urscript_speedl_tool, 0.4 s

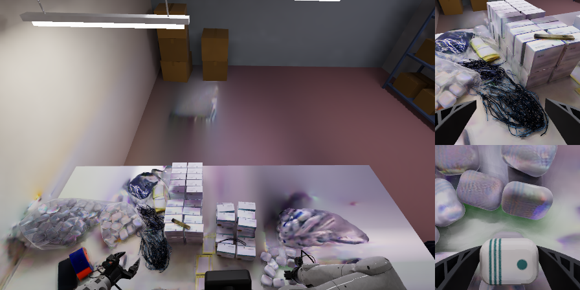R 442 1273 287, 0 97 26, 100 -1 4, 60. L -384 1086 318, 27 58 77, 94 0 -33, 90. Camera 1320, 2 71 71, 100 -3 0

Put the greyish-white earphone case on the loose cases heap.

speedl(in_tool([-0.001, -0.003, 0.001, 0.01, 0.00, 0.02]), a=5) # right
rq_move(54) # right
speedl(in_tool([0.000, 0.000, 0.000, 0.00, 0.00, 0.00]), a=5) # left
rq_move(0) # left
